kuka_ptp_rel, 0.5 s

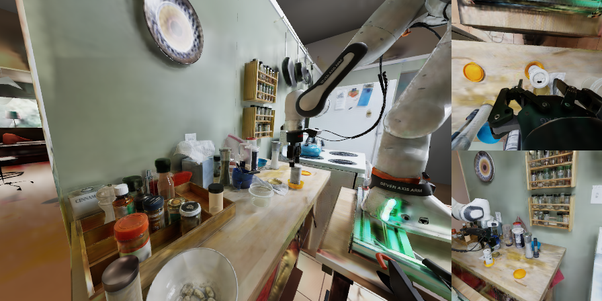R joints -4 -20 7 -164 5 139 -5, 322 13 112, -10 0 -99, -5 100 1, 88. Camera 109 742 316, 67 -72 -19, -73 -68 1

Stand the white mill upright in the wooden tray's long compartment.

PTP_REL {A1 -4.97, A2 3.84, A3 -3.30, A4 10.20, A5 -2.59, A6 -4.66, A7 1.44}
